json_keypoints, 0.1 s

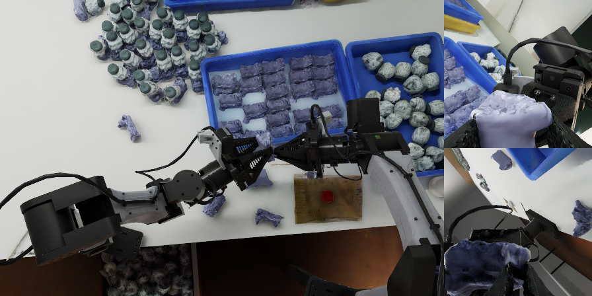R 283 -50 161, -21 90 -38, -50 -43 -75, 10. L 279 -10 189, 73 -68 4, -53 -53 66, 47. Camera 97 30 952, 20 5 -98, 26 -97 0
{"right": {"points": [308.1, -158.6, 206.3, 290.1, -43.9, 172.6, 275.2, -56.8, 150.0]}, "left": {"points": [191.8, 72.1, 184.4, 261.4, -27.7, 211.2, 297.4, 8.3, 167.0]}}

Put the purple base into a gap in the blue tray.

{"right": {"points": [317.0, -171.3, 206.9, 294.6, -59.1, 169.3, 284.9, -67.9, 154.2]}, "left": {"points": [173.8, 89.5, 177.0, 244.8, -10.7, 199.0, 279.8, 27.6, 154.8]}}
